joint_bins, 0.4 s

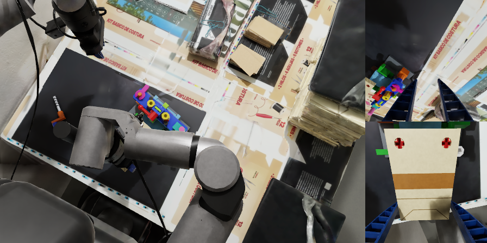R joints -98 -28 76 -112 -89 83 31, 224 41 118, 0 0 -100, -26 -97 0, 94. L joints -95 57 -76 -62 105 90 -56, 477 223 188, -3 -8 -100, 87 49 -7, 38. Camera 229 -168 971, 19 10 -98, 44 -90 0

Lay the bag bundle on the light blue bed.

135 132 136 137 137 122 122 200 128 128 128 128 128 128 128 96
